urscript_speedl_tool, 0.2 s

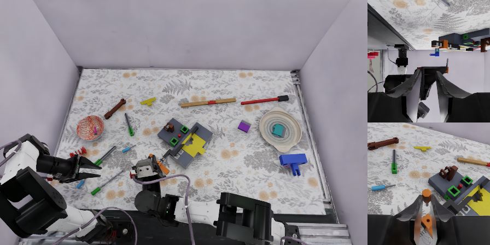R -121 765 248, -17 4 99, 97 -17 17, 11. L -318 779 200, 64 77 -1, 1 0 100, 23. Camera 909, 0 89 46, 100 0 0

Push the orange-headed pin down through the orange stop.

speedl(in_tool([-0.025, 0.020, -0.013, -0.11, 0.04, 0.17]), a=5) # right
rq_move(255) # right
speedl(in_tool([0.000, 0.000, 0.000, 0.00, 0.00, 0.00]), a=5) # left
rq_move(193) # left
